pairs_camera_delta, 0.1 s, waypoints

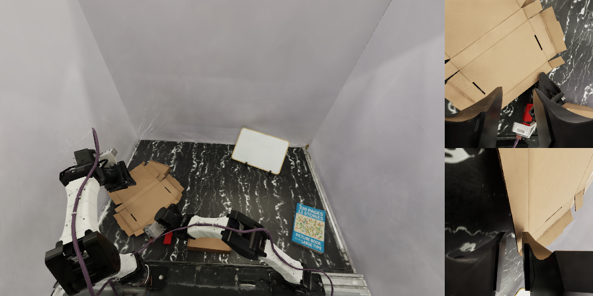R -249 298 887, -54 1 84, -43 -86 -27, 23. L -393 149 763, 12 10 99, 92 -38 -8, 36. Camera 887, 3 -68 -73

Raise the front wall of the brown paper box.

R: position x=-11 y=-9 z=+2 rotation rx=+0.6 ry=-1.0 rz=+0.0 grip=-1 | L: position x=+0 y=+0 z=+0 rotation rx=+0.4 ry=+0.2 rz=+0.6 grip=-1
